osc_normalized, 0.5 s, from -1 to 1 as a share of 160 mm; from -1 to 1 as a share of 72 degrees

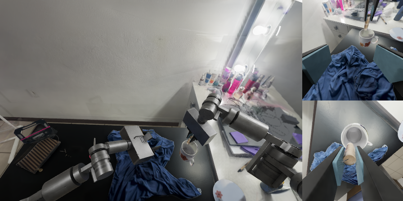R 448 -217 162, 1 8 -100, -89 -45 -4, 17. L 416 -21 197, 44 -67 -59, -87 -47 -11, 73. Base. Camera 78 -1 821, 69 -2 -72, -1 -100 1

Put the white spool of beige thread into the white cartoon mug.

[-0.033, -0.128, -0.090, -0.057, -0.016, -0.042, 1.00, 0.000, 0.000, 0.000, 0.000, 0.000, 0.000, -0.79, 0.000, 0.000, 0.000]
